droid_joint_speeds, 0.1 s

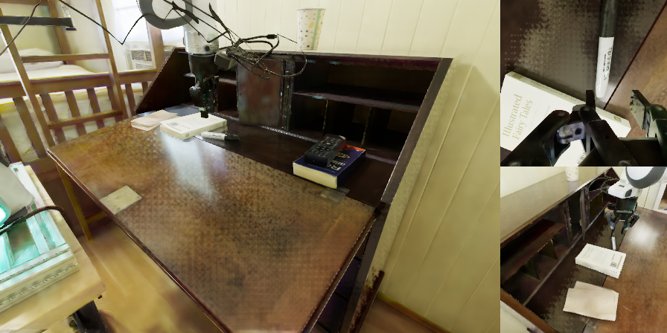R joints 28 9 -38 -135 21 145 -140, 519 -73 81, 8 11 -99, -90 -42 -12, 36. Camera 67 -669 284, 65 60 -47, 68 -73 0

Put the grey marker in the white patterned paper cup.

[-0.02, 0.29, 0.09, 0.03, 0.45, 0.13, -0.21, 0.57]
